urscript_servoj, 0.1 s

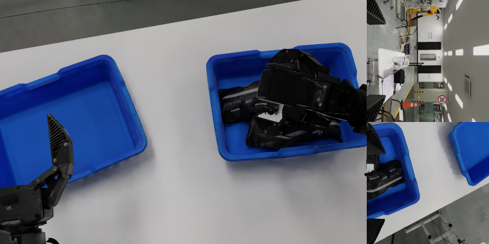R joints -20 -37 39 -113 13 53 35, 478 -133 200, 51 31 -80, 84 -41 37, 97. L joints 21 1 6 -111 5 -12 -9, 453 261 364, 99 -3 10, -3 -100 -1, 104. Camera 210 65 921, 31 -6 -95, -19 -98 0
servoj([-0.3468, -0.6420, 0.6820, -1.9759, 0.2335, 0.9317, 0.6065]) # right
rq_move(17) # right
servoj([0.3599, 0.0257, 0.1100, -1.9440, 0.0911, -0.2181, -0.1622]) # left
rq_move(0) # left

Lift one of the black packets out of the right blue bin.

servoj([-0.5312, -0.6267, 0.8685, -1.8766, 0.3153, 0.9856, 0.7455]) # right
rq_move(16) # right
